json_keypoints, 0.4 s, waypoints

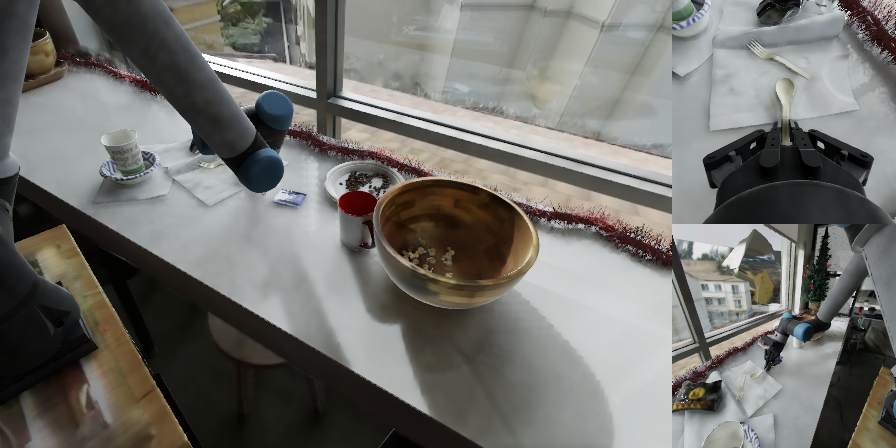R 527 179 29, 3 50 -86, 100 -5 0, 10. Camera 137 -539 587, 52 53 -67, 73 -68 2
{"arm": {"points": [523.7, 118.2, 132.6, 511.8, 179.4, 29.0, 541.8, 177.9, 29.0]}}

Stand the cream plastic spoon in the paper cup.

{"arm": {"points": [478.5, 166.0, 241.9, 482.3, 214.7, 131.8, 500.5, 220.9, 137.0]}}
